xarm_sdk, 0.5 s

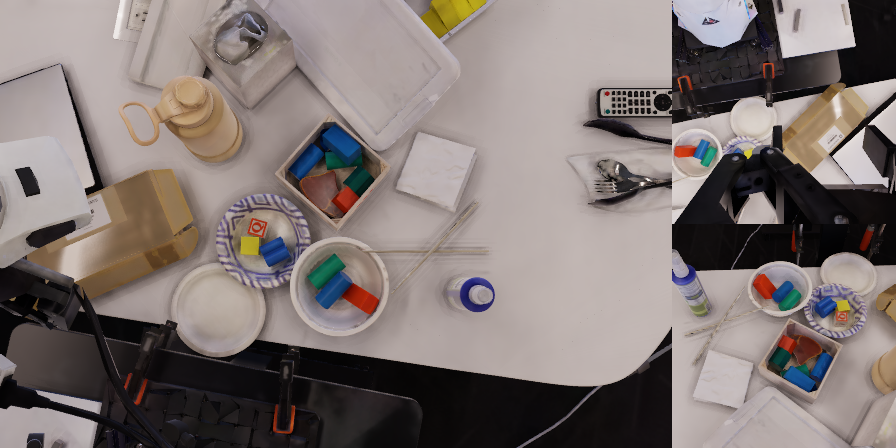R 270 118 557, -33 11 -94, 18 98 5, 65. Camera 338 -153 1177, 8 1 -100, 17 -98 0
arm.set_servo_cartesian([270.3, 117.7, 556.7, 177.0, -20.0, 170.7])
arm.set_gripper_position(627)

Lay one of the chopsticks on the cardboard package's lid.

arm.set_servo_cartesian([294.8, 65.7, 502.6, 179.2, -19.3, 168.0])
arm.set_gripper_position(238)
